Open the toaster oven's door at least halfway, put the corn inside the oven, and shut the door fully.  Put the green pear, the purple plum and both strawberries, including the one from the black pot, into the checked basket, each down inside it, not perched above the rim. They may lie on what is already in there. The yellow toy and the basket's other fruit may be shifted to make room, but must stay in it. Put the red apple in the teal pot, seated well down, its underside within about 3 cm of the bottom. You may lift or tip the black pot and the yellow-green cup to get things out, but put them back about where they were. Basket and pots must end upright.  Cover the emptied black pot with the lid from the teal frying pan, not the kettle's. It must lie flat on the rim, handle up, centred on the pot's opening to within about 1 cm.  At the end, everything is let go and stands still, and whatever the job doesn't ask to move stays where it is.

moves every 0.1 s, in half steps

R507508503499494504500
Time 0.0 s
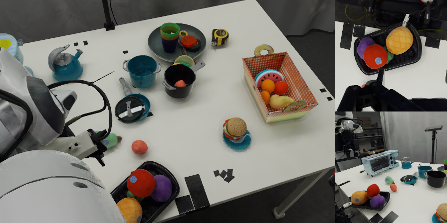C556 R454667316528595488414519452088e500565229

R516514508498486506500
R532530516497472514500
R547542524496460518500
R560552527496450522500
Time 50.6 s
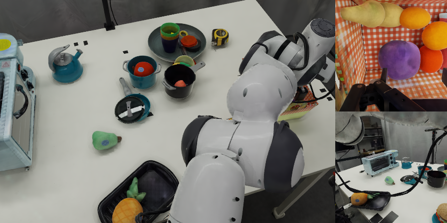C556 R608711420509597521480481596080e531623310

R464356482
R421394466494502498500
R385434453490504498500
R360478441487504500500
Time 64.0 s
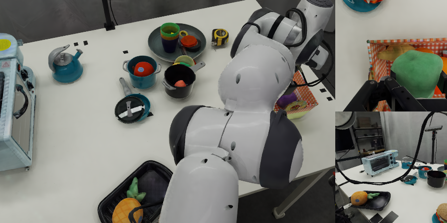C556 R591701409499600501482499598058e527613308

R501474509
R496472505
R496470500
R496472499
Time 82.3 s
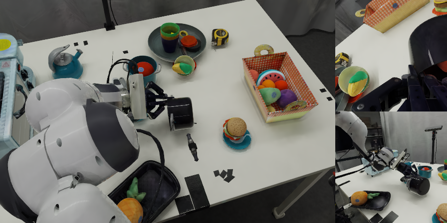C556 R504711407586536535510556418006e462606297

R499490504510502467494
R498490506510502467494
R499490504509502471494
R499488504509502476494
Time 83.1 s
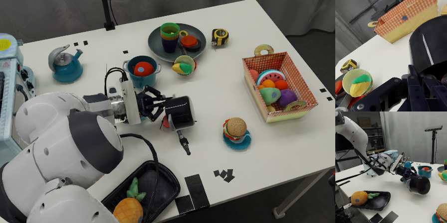C556 R503712407591520537521556419006e456614298

R500486500506504496494
R500486500506504496494
R500486500506504496494
R498486499505504498494
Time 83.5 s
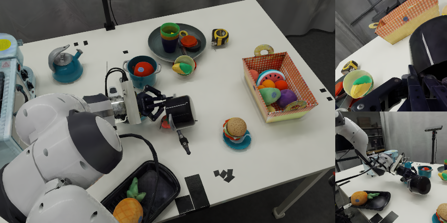C556 R504712408591518537521556420006e455615298

R497488497
R497490497
R499494497
R501496496
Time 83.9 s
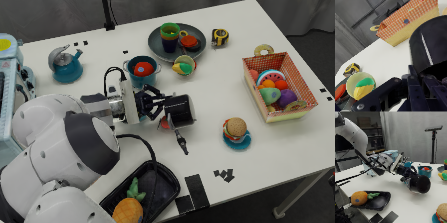C556 R503710407592517536521557421006e455616298

hold
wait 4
R514498503499502508494
R526496510499506515494
R550492521498514527494
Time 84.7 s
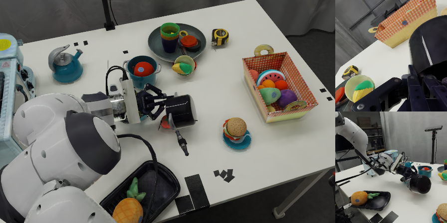C556 R505710407592518534517559421006e456615298

R567490532498520540494
R573488538497524548494
R571488539496524550494
R558492533497524552494
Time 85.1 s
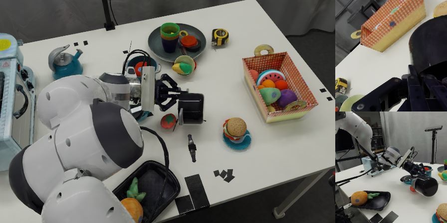C556 R517708411591536521494561421006e465611302

R545496528500524551494
R535498522502522552494
R531498520504522551494
R528496517507522550494
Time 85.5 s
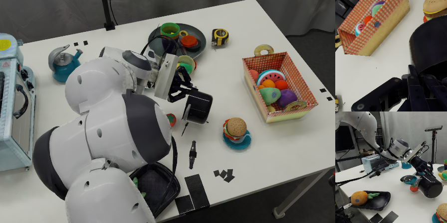C556 R525707413582556508467559426006e476607305

R526492516510522548494
R525488514511522549494
R523486513514522548494
R522486510517522547494
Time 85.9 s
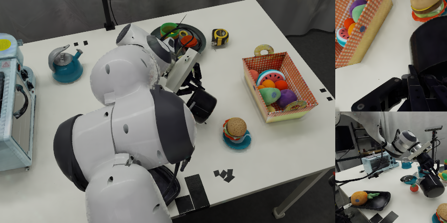C556 R530706413569573500444554437006e484603305

R520484510517522545494
R517486506519522546494
R514488503522522545494
R513490500524522543494
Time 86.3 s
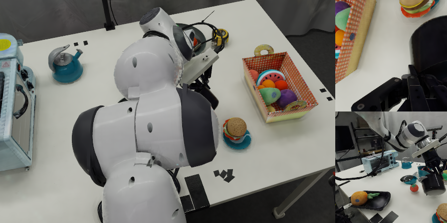C556 R534705414552585499424545453006e492600304

R510492495525522541494
R508496490528524540494
R505496487530524539494
R503498486531526537494
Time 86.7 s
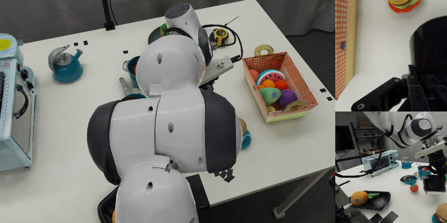C556 R537705414535594504411534469006e499596302

R502498484533528536494
R500500483534530534494
R500500483537530533494
R500502483537530531494
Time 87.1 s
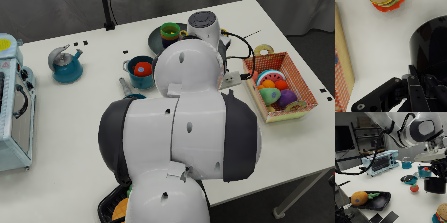C556 R539707413520597515403522488006e504592299

R501502481538530529494
R501504481539530527494
R499506480540530526494
R498508482541530526494
